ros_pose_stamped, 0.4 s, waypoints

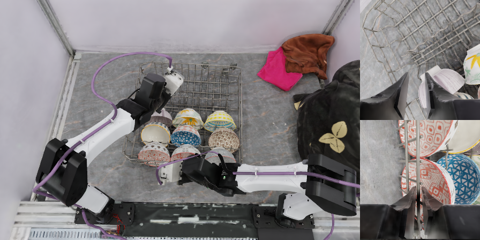R 164 36 90, 46 62 -64, 84 -6 54, 11. L 388 128 173, 77 -22 -60, -52 -77 -38, 24. Camera -143 26 978, 48 2 -88, 2 -100 -2
right_pose: {position: {x: 0.1644, y: 0.0355, z: 0.0902}, orientation: {x: -0.590, y: -0.686, z: -0.426, w: 0.033}}
right_gripper: {position: 0.0107}
left_pose: {position: {x: 0.3879, y: 0.1278, z: 0.1725}, orientation: {x: -0.829, y: 0.336, z: -0.444, w: 0.046}}
left_gripper: {position: 0.0241}

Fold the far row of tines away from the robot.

right_pose: {position: {x: 0.1649, y: 0.0424, z: 0.0891}, orientation: {x: -0.593, y: -0.684, z: -0.423, w: 0.042}}
right_gripper: {position: 0.0000}
left_pose: {position: {x: 0.4012, y: 0.0799, z: 0.1561}, orientation: {x: -0.767, y: 0.529, z: -0.351, w: 0.089}}
left_gripper: {position: 0.0236}
